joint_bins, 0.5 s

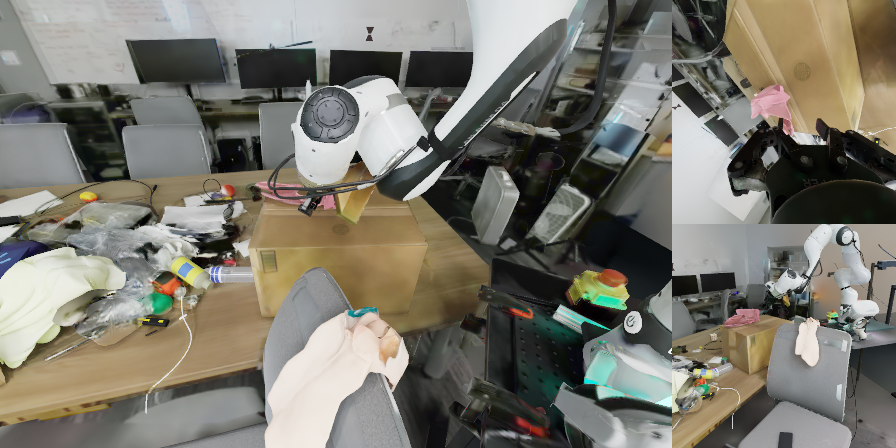R joints 42 26 -43 -124 -62 156 57, 637 -62 427, 41 -56 -72, 6 80 -59, 58. Camera 336 431 764, 37 -72 -59, -88 -47 3

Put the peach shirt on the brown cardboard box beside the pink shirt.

94 109 161 112 214 126 92 197
